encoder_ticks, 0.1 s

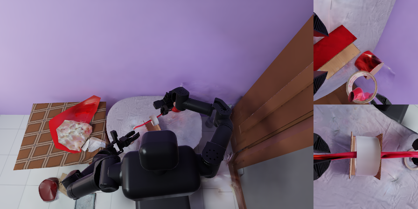R joints -74 -37 86 -98 -7 33 72, 449 -74 220, -12 25 -96, 92 40 -1, 10. L joints 12 57 -37 -103 71 -6 -19, 346 148 120, 59 -74 -31, -46 -63 63, 59. Camera -100 12 1440, 46 -3 -89, -10 -99 -2
1201,1622,3028,934,1974,2421,2868,10,2182,2696,1622,879,2856,1983,1830,59

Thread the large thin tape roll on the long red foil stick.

1201,1622,3028,934,1974,2421,2868,0,2158,2736,1620,899,2798,2000,1811,48
